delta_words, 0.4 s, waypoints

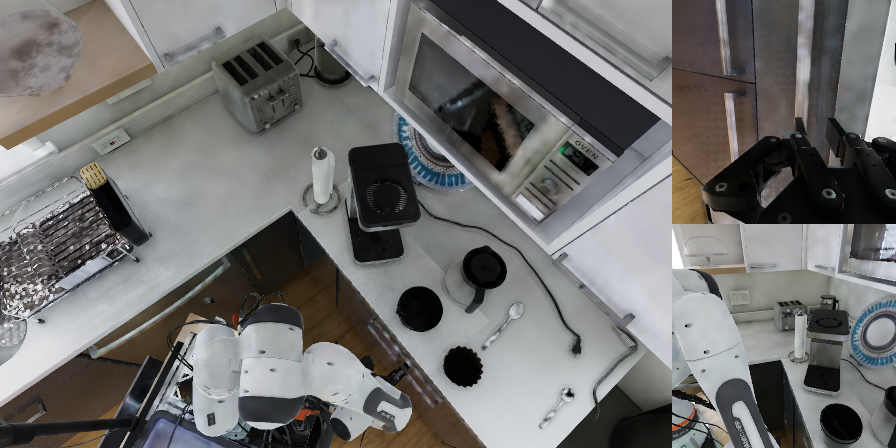R 213 1359 93, 59 66 47, 52 -75 40, 27. Camera 1513, 0 91 41, 100 0 0

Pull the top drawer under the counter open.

R right 32 down 43 away 20 tipnear 1 open 1
